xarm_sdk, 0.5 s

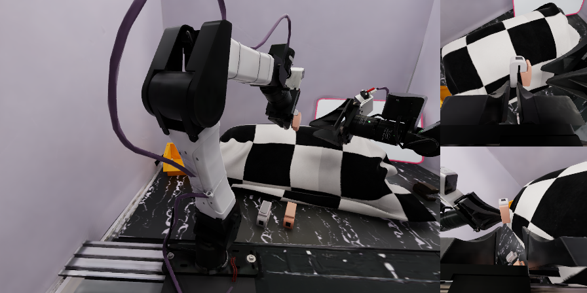R 293 14 226, 73 69 1, 49 -51 -71, 50. L 314 105 234, 72 -46 -52, -54 -84 1, 13. Camera -330 279 406, 93 5 -37, 5 -100 1
right.set_servo_cartesian([292.6, 14.2, 225.7, -89.5, -44.9, -46.8])
right.set_gripper_position(488)
left.set_servo_cartesian([314.4, 105.5, 233.6, 179.4, -58.5, -31.9])
left.set_gripper_position(126)

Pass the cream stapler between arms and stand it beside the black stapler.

right.set_servo_cartesian([293.8, 22.0, 242.8, -81.5, -44.2, -53.5])
right.set_gripper_position(493)
left.set_servo_cartesian([313.6, 104.8, 231.3, 179.3, -58.1, -32.3])
left.set_gripper_position(0)
